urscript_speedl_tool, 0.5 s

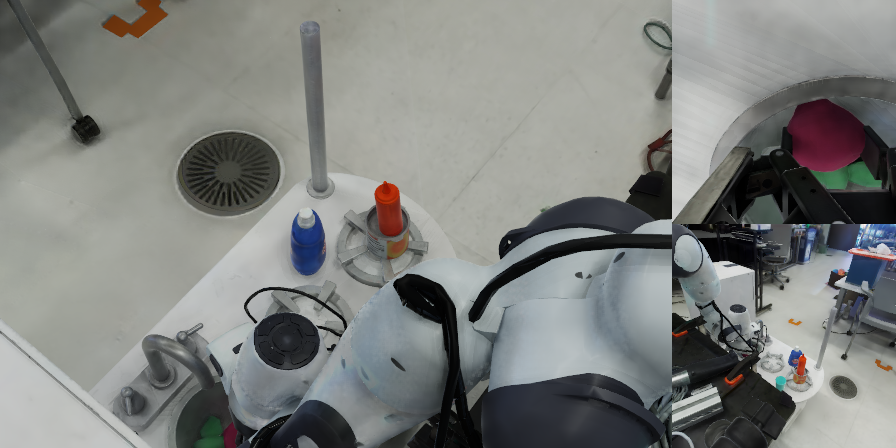R -121 1165 384, -20 98 2, -14 -1 -99, 51. Camera 1146, 0 85 53, 100 0 0

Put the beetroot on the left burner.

speedl(in_tool([-0.011, -0.003, -0.093, 0.00, 0.00, 0.00]), a=5)
rq_move(223)
